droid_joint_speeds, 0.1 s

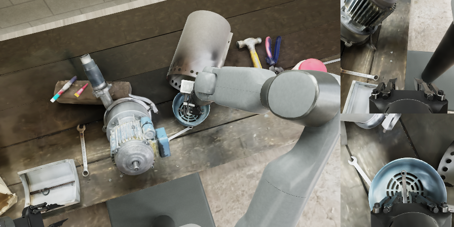R joints 66 61 -142 102 90 -19 -22, 445 -257 30, 5 11 -99, 91 -41 0, 19. L joints 61 60 3 -139 -64 -17 33, 209 232 195, 4 -49 -87, -100 -9 0, 40. Camera 186 -95 1073, 25 -7 -97, -29 -96 0

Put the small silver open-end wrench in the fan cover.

[0.01, 0.01, 0.00, -0.01, 0.00, -0.01, -0.02, 0.76, 0.00, 0.00, 0.00, 0.00, 0.00, 0.00, 0.00, 0.55]
